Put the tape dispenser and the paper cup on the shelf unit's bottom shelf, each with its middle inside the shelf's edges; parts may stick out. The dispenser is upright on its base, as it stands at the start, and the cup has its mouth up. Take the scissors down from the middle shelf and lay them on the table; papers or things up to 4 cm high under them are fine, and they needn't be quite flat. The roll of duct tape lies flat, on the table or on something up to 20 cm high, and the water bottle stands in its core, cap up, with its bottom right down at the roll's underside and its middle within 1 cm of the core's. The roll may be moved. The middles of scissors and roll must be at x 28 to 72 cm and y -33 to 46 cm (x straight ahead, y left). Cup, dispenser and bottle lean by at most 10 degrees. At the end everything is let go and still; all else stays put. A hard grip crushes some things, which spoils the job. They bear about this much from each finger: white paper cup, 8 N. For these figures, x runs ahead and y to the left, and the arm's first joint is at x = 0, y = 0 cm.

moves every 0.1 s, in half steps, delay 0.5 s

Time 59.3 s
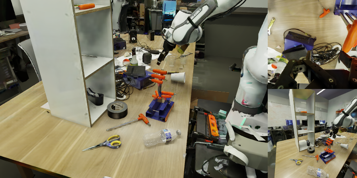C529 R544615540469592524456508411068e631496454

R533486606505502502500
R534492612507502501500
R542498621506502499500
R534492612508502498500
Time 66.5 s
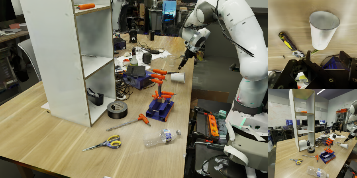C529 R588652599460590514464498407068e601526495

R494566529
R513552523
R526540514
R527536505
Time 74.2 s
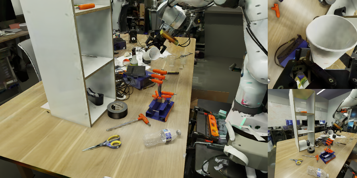C529 R524608557445583491418444486069e604505464

R458488414476526515500
R454490404474528516500
R464492417477522513500
R464496415477522513500
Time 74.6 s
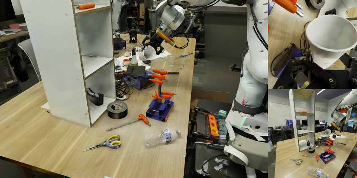C529 R516605548441580490420440500069e607502461

R463500414475524513500
R458504407474526514500
R468504420478522510500
R468510420476522511500
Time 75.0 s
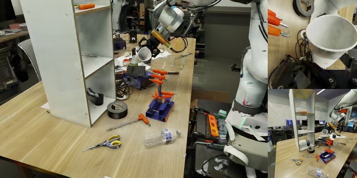C529 R509605538436576490424437514069e609501458

R466514421475524512500
R461520414472526511500
R470518430477522508500
R467526432477522506500
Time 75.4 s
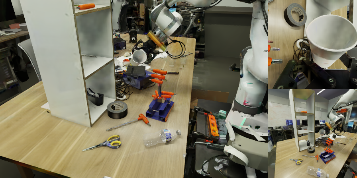C529 R502607528431572490429436527069e609501456

R463534433477522506500
R458542431472524506500
R465538443477520504500
R463544447477520504500
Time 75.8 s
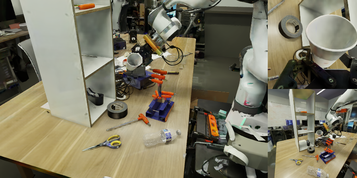C529 R496610517427567489435436541069e608501454

R454544448476522505500
R446548445474524505500
R453540455479520503500
R450546457479520503500
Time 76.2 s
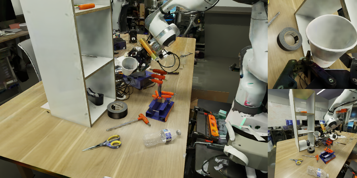C529 R490614508424564489441439553069e604502452

R444548460477522502500e449530499
R438554456473526504500e445536499
R449546466477522502500
R447550471477522502500
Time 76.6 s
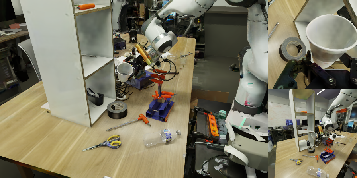C529 R484621500422561489447444564069e598505450

R442552474474524501500
R436556470472526502500
R445548477477522502500
R444552477476522500500
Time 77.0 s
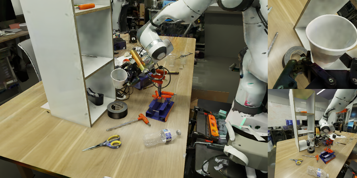C529 R476628492420559489454451574069e591509449

R437554478473524499500
R429558475471526500500
R440550479476522500500
R439554482475522498500
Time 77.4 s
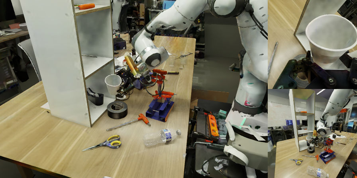C529 R469635487419557490461459582069e584515448

R435558483473524499500
R426560483471528498500
R437550487475524498500
R433554489475524498500
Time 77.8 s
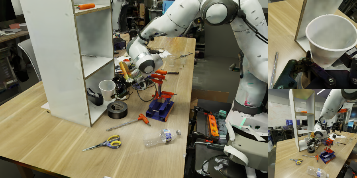C529 R461642483418556490468469589069e577522447

R430554492473524499500
R429554493473526499500
R441546496477522497500
R447542500479520498500
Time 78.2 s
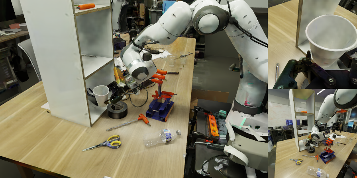C529 R452650479418556491476479595069e570530447

R454536501482518499500
R459532501482516499500
R465528501484514499500
R475520503488512499500
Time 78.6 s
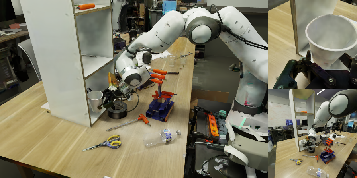C529 R444657477418557492484490598069e565539447

R483518501491508500500
R489518501493506499500
R494518501494506501500
R496520500494506501500
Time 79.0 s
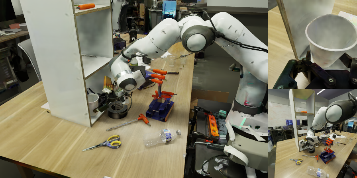C529 R439662477418557493489496599069e561546447

R497522499494506501500
R497520499494506501500
R496514500494506501500
R496506500494506501500
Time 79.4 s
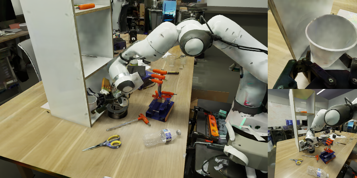C529 R437665477418557494491497600069e560550448

R496502500494506501500
R497502499494506501500
R497502499494506501514
R500502500494504501514
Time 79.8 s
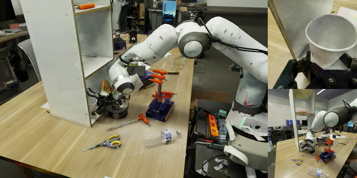C529 R437667477418558494491497600069e559551448

R500502500496504502512
hold
hold
hold
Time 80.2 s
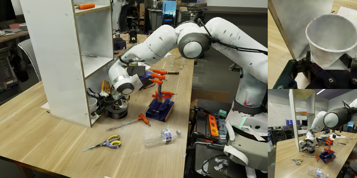C529 R436667477418557494492499600070e559552448

hold
hold
hold
hold
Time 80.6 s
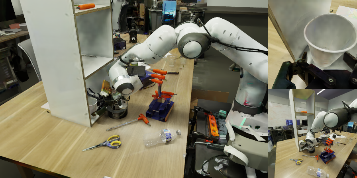C529 R436668477418557494494501600083e559552449

hold
hold
hold
hold
hold
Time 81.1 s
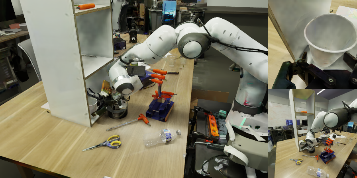C529 R436668477418557494494501600083e559552449

R524494495
R549486493
R578480488
R598468484
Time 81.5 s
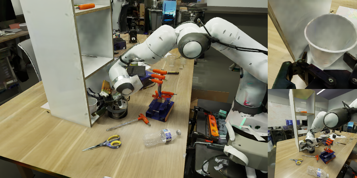C529 R436668477418557495493500600083e559552449

R611456482499496498500
R618448479498496496500
R611448478498494495500
R611448473498494495500
R614450470498492495500
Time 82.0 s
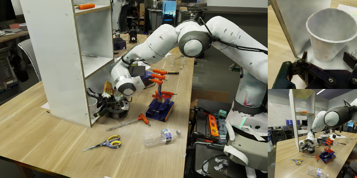C529 R442669476418557495494499600083e561548448

R617452468498490492500
R597458471498490495500
R596458469499488494500
R599458466498488492500
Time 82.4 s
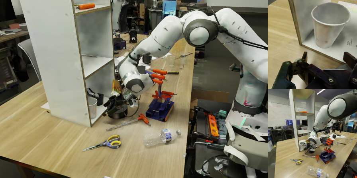C529 R455665475420559495493499600083e566537448

R608458462498486490500
R590460466498488492500
R593458462498486490500
R597460458499486487500
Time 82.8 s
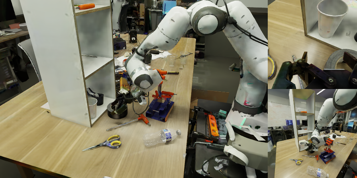C529 R467662472422563493491499600083e572528448

R606460452500484485500
R589464459499488487500
R591468454497490484500
R597472452495492480500
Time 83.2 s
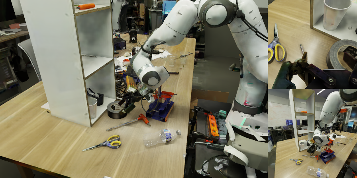C529 R478659469426566490486499599083e577521447

R605478446494492477500
R586478456494494481500
R588478457494494483500
R593480458494496481500
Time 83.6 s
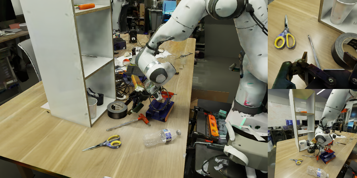C529 R489656464431571487479498598083e584514446

R603482455493498479500
R586482461493500484500
R587478460493498485500
R592478460495498485500
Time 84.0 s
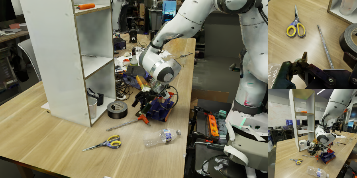C529 R501656458438577483475501597083e589510445

R601478456494496483500
R584478462496498486500
R585476459496498486500
R588476457496496486500
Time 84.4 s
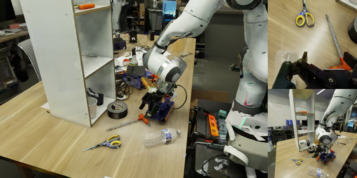C529 R512656452445582481474505596083e594507443

R595478457495496485500
R582478463496496486500
R573478467497496488500
R563480469498498490500
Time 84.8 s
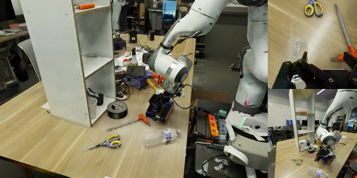C529 R524656446453586479472508596083e600503442

R556484472498498492500
R550486475498498492500
R544486480499498494500
R536486483
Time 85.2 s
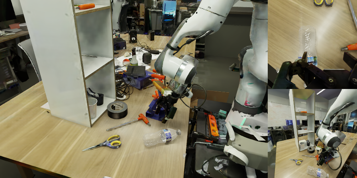C529 R534656442459588477470511595083e605501440

R532486488498500496500
R530486489
R527486488498502495500
R529486487
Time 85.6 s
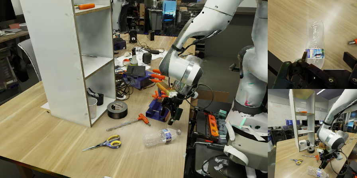C529 R540656438463589476468512594083e608500439

R523484487
R518484492
R514484496
R513484499
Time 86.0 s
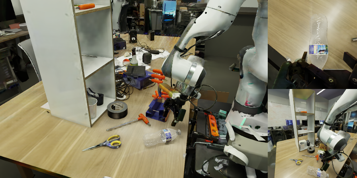C529 R543656436464590475468513594083e609499439

R511484499
R511484499
R510486498
R507488497
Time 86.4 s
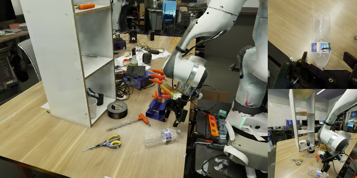C529 R544656435465590475468514594083e610499438

R504494498
hold
hold
R499504503
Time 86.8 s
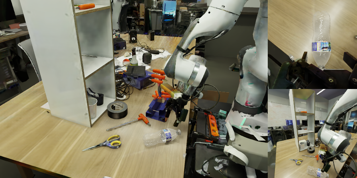C529 R545655435466590475468514594083e612498438

R498504501
R498504501
R498504501
R498504501
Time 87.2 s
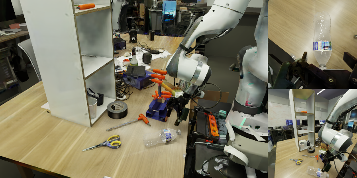C529 R546654435465590475469514594083e614498438

R498504501
R498504501
R498504501
R498504501
R498504501
R496504502
R496502502
R495500502
R496500502
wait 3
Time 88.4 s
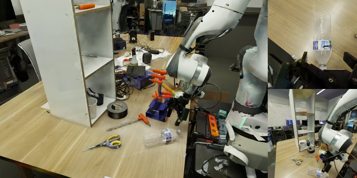C529 R546654435466590475469514594083e614498438

hold
R488518497
R477538493
R468556488
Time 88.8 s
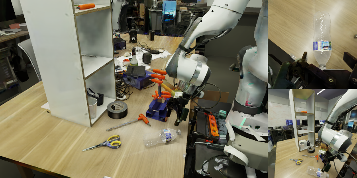C529 R546654435465590475469514594083e612498438

R463570486
R464572484
R468570484
R472564482
R474560481
R476556480
